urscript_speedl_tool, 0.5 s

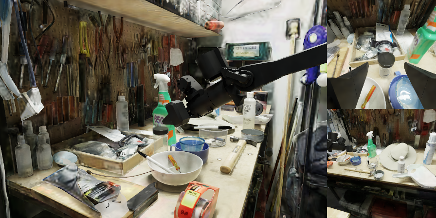R 26 148 627, -69 50 52, 59 -1 80, 67. Camera 290, 0 19 98, 100 1 0

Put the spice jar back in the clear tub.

speedl(in_tool([-0.030, 0.008, 0.108, -0.01, -0.01, 0.03]), a=5)
rq_move(57)
